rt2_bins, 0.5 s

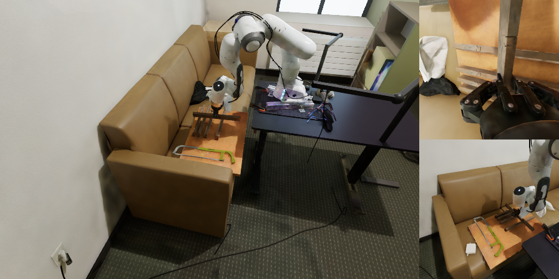R 447 63 153, 11 -34 -94, -8 94 -35, 22. Camera 151 1418 1197, 18 -71 -68, -97 -25 0

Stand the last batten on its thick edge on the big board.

0 128 123 128 168 138 172 254
